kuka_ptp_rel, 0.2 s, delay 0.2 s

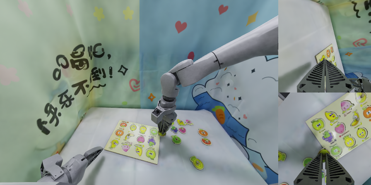R joints 48 -36 -134 -123 27 -29 51, 261 -111 68, 0 0 -100, 75 66 0, 11. L joints 135 -3 -34 -147 -102 47 14, 156 220 69, 80 -34 -50, 38 -35 85, 0. Base. Camera -119 25 584, 84 0 -54, 0 -100 0

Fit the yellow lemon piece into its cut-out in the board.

R: PTP_REL {A1 -2.35, A2 1.60, A3 2.58, A4 3.18, A5 -2.51, A6 2.53, A7 2.77}
R: GRIP(6.2)
